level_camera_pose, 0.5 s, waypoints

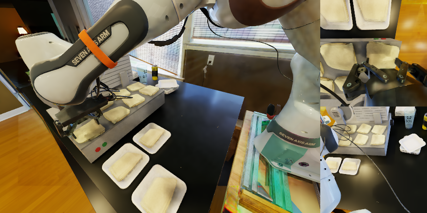R -311 356 323, -6 100 4, -61 -1 -79, 88. Camera 473, -2 59 80, 100 4 0
R422589331494600504439499421088

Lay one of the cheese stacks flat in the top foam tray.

R422589331494600504439499421083
